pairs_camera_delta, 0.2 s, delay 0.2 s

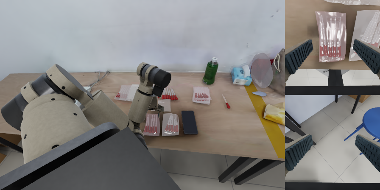R 710 512 373, 64 14 76, 60 53 -60, 76. L 50 117 739, 15 68 72, 98 -1 -19, 74. Base. Head 52 52. Camera 684, -15 -68 -72

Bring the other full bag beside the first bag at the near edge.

done
